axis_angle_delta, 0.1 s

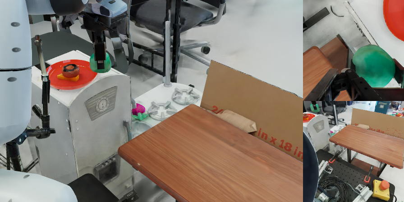R 480 471 209, 0 4 -100, 49 87 4, 58. Camera -45 -404 751, 53 64 -56, 77 -64 0

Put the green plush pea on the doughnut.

position: 1.0 9.6 -1.4; rotation: -0.52 0.03 -0.85 4.6; gripper: 1.8
